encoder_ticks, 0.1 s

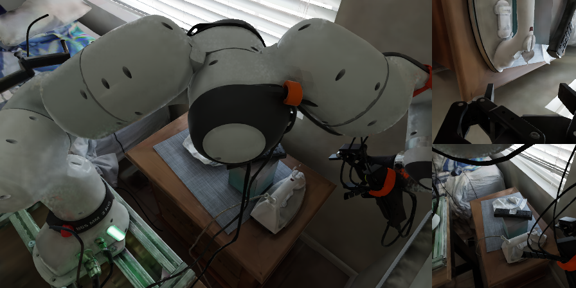R joints -49 58 2 -66 29 92 -51, 516 -376 183, 6 69 -72, 8 72 69, 87. Camera -24 -414 792, 49 44 -76, 67 -75 0
1485,2704,2072,1295,2375,3090,1464,87

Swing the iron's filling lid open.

1485,2698,2072,1288,2375,3094,1462,87
